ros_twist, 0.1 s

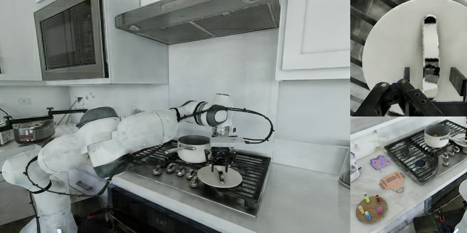R -282 -643 84, 0 0 -100, 60 80 0, 58. Camera -811 -56 465, 82 -54 -17, -55 -84 -1

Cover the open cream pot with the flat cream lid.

twist: {linear: {x: 0.004, y: 0.001, z: 0.001}, angular: {x: -0.04, y: -0.01, z: -0.01}}
gripper: {position: 0.053}
